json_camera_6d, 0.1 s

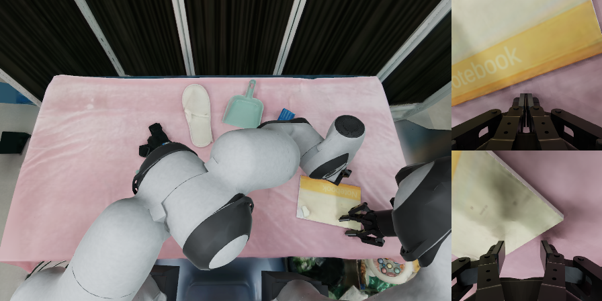R 400 247 796, -57 30 76, 40 91 -6, 40. L 369 79 872, 22 42 88, -79 -45 41, 1. Camera 856, 1 -38 -93
{"right": {"position": [0.400, 0.247, 0.796], "rotation": [0.714, -0.275, 0.644, 0.402, 0.914, -0.056], "gripper": 0.040}, "left": {"position": [0.369, 0.079, 0.872], "rotation": [-0.569, 0.788, -0.236, -0.793, -0.449, 0.411], "gripper": 0.001}}

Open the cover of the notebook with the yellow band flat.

{"right": {"position": [0.405, 0.227, 0.805], "rotation": [0.721, -0.284, 0.632, 0.407, 0.912, -0.054], "gripper": 0.040}, "left": {"position": [0.367, 0.089, 0.872], "rotation": [-0.566, 0.789, -0.238, -0.795, -0.446, 0.412], "gripper": 0.000}}
